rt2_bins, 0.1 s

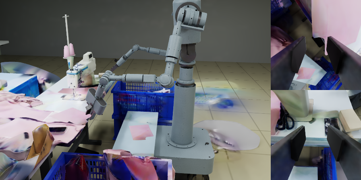R 629 -405 437, 72 1 -69, 2 -100 0, 42. L 595 473 372, 41 -28 -87, 70 -52 50, 40. Base. Head 0 47. Camera 124 1910 1088, 11 -93 -34, -99 -12 0

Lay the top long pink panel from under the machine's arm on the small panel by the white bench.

0 128 128 128 128 128 128 136 134 133 132 127 129 130 139 128 128 128 128 128
